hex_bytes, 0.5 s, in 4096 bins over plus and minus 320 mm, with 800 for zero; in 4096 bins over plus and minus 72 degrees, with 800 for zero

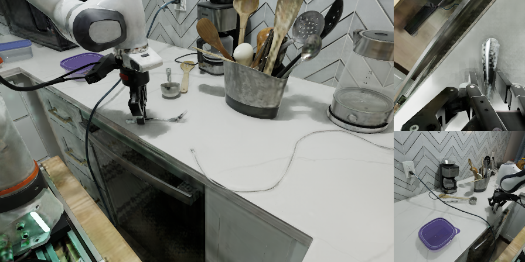R -173 414 653, -1 100 -1, 0 1 100, 30. Camera 430, -1 58 81, 100 2 0

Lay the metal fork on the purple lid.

8028007FC800800800A7D
